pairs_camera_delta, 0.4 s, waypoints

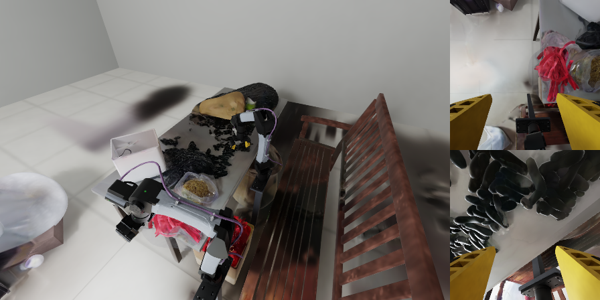R 108 -25 1383, 0 77 64, 97 -16 19, 85. L -307 258 694, -38 55 74, 48 -57 67, 93. Camera 950, 0 -77 -64

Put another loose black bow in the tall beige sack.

R: position x=-69 y=+25 z=+24 rotation rx=-0.4 ry=+5.1 rz=+3.7 grip=+1 | L: position x=+0 y=+0 z=+0
